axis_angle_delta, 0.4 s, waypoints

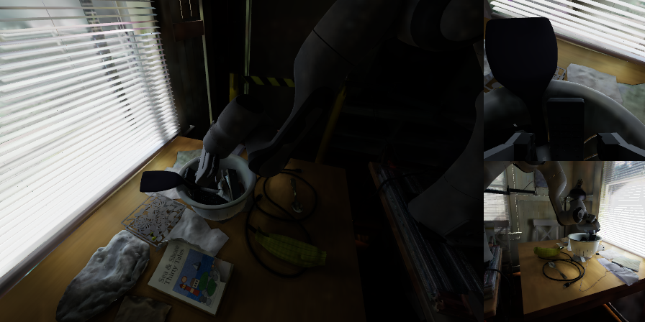R 732 58 189, 56 2 -83, 24 -96 14, 48. Camera 484 485 607, 19 -75 -63, -97 -26 1

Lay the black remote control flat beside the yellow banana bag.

position: 2.6 0.2 -3.8; rotation: 0.06 -0.96 0.28 4.8; gripper: 5.0
